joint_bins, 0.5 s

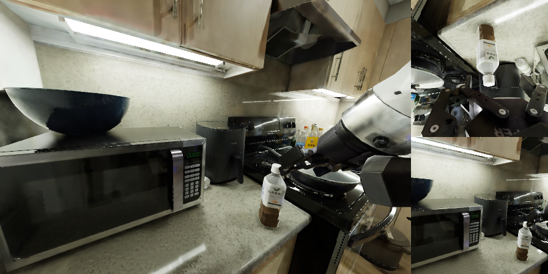R joints -15 -47 39 -172 -4 164 52, 411 63 236, 59 -28 -76, 44 90 1, 88. Camera 265 422 383, 85 -48 -21, -48 -87 5

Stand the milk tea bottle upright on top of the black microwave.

45 159 202 151 116 149 176 254
